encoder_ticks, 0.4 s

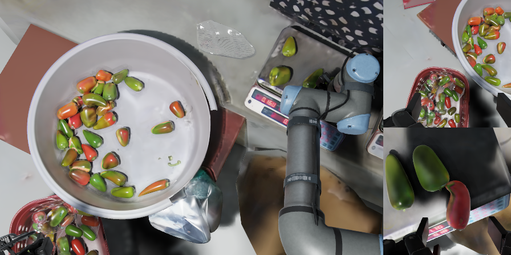R joints -121 -113 -89 -67 90 43, 471 -647 195, 1 -1 -100, -97 -26 0, 72. L joints -45 -55 -110 -84 70 41, 380 266 479, 49 1 -87, -1 -100 -1, 88. Camera 245 -100 1609, 21 -8 -97, -37 -93 0
667,757,1037,1286,3073,2535,72,1534,1428,801,1094,2846,2510,88

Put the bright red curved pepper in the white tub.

663,749,1041,1289,3073,2531,72,1534,1428,801,1094,2846,2510,88
